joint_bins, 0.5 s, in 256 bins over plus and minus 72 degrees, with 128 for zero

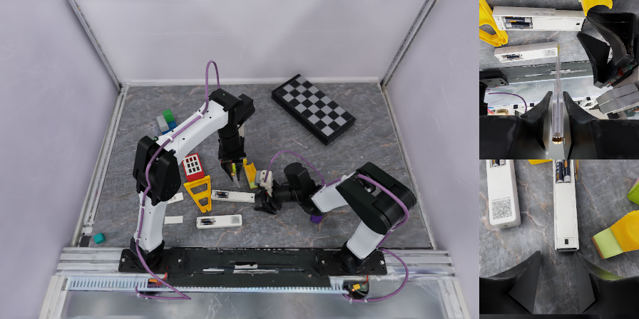R joints 39 98 23 37 -39 -23, 198 -23 20, 9 88 -47, 99 -12 -4, 44. L joints -38 120 111 -90 15 -37, 228 47 158, -28 -12 -95, 2 -99 12, 13. Camera -161 7 953, 49 3 -87, 1 -100 -3

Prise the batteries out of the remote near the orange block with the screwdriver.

128 128 128 129 128 127 132 128 128 128 128 128 128 0
